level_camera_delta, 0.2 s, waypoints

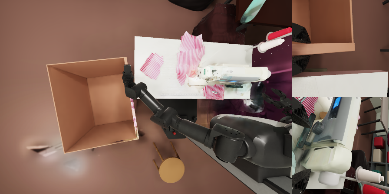R 1095 733 17, -31 58 75, 93 3 36, 92. L -36 969 182, -6 83 55, 100 3 7, 25. Camera 965, 13 99 -5, 99 -13 0

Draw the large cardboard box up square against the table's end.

L501502500499500500483
